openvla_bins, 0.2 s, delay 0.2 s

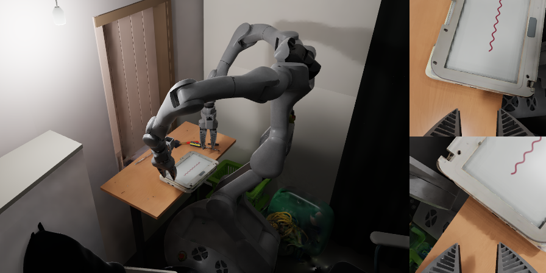R 17 57 2118, -2 91 42, -100 0 -6, 42. L -169 191 1828, 11 60 79, 92 24 -30, 42. Camera 1308, 0 -83 -56

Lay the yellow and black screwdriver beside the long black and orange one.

127 126 130 127 116 120 94 125 126 125 131 124 125 93
